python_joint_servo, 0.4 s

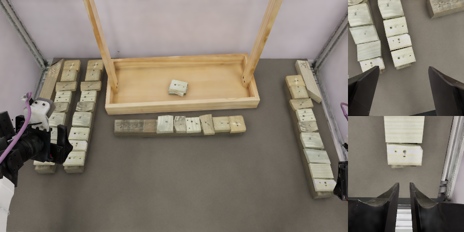R joints -47 70 50 -50 -19 -45, 188 -458 115, 44 -1 -90, 2 -100 2, 17. L joints 18 62 55 -40 23 23, 289 343 196, 70 -18 -69, -24 -97 1, 80. Camera -20 6 875, 51 1 -86, 1 -100 -1
right.servo_j([-0.822, 1.217, 0.870, -0.875, -0.332, -0.780])
right.gripper.move(0.017)
left.servo_j([0.315, 1.080, 0.955, -0.692, 0.405, 0.397])
left.gripper.move(0.080)

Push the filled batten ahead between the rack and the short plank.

right.servo_j([-0.976, 1.207, 0.659, -0.722, -0.473, -0.987])
right.gripper.move(0.016)
